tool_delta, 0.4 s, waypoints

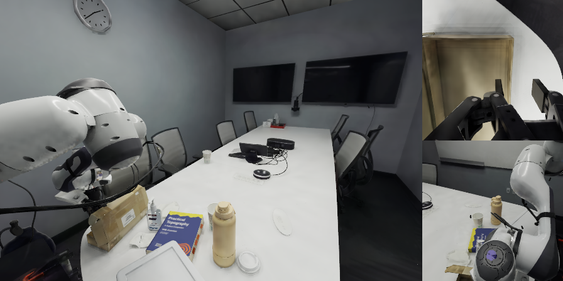R -545 555 666, -1 100 -3, -95 0 31, 39. Camera 653, 0 27 96, 100 1 0

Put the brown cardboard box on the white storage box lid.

R488504519501497500499
